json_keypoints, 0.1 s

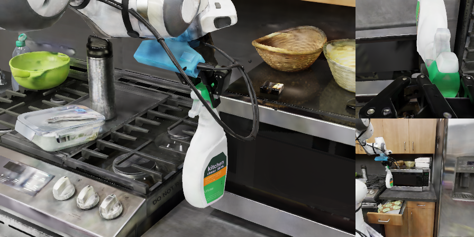R 563 324 337, 34 12 -93, -31 95 1, 35. Camera -33 -549 768, 47 78 -41, 86 -52 0
{"arm": {"points": [522.3, 309.9, 449.0, 571.5, 297.6, 336.8, 554.2, 350.1, 337.1]}}

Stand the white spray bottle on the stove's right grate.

{"arm": {"points": [496.0, 334.9, 483.8, 540.2, 347.3, 372.4, 531.0, 365.0, 372.6]}}
